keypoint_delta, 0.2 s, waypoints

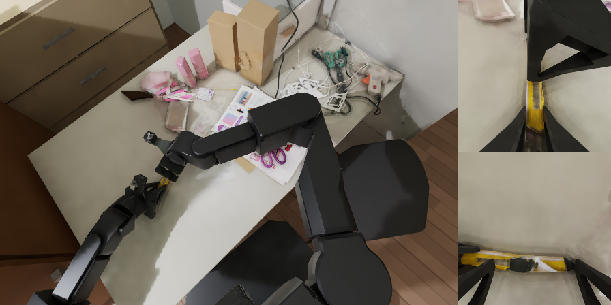R -237 694 254, -44 89 9, 41 11 90, 91. L -279 709 177, 39 60 69, 87 1 -50, 19. Base. Camera 722, -8 92 37, 100 9 0

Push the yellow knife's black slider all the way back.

R503515505506502509498502487 L501501498485499510518499491 B500500500
